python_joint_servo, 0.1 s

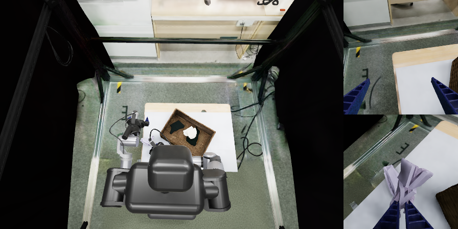R joints -32 -15 82 -95 14 54 -29, 248 136 122, 50 52 -69, 68 -73 -6, 10. L joints 3 8 1 -118 13 54 96, 439 227 235, 79 -10 -60, -13 -99 -1, 103. Camera 69 -34 1432, 31 2 -95, 2 -100 -1
right.servo_j([-0.552, -0.262, 1.431, -1.656, 0.240, 0.936, -0.499])
right.gripper.move(0.010)
left.servo_j([0.048, 0.143, 0.016, -2.056, 0.219, 0.946, 1.673])
left.gripper.move(0.103)

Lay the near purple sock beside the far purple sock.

right.servo_j([-0.522, -0.240, 1.426, -1.621, 0.261, 0.921, -0.526])
right.gripper.move(0.000)
